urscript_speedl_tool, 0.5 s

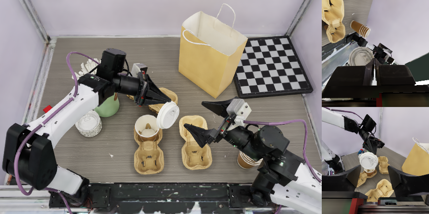R 98 660 347, -80 -14 59, 59 -1 80, 86. L 11 679 411, 94 34 -1, 31 -84 44, 3. Camera 951, -1 87 49, 100 1 0

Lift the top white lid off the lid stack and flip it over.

speedl(in_tool([0.000, 0.000, 0.000, 0.00, 0.00, 0.00]), a=5) # right
rq_move(0) # right
speedl(in_tool([0.006, 0.022, 0.020, -0.08, -0.03, -0.17]), a=5) # left
rq_move(251) # left
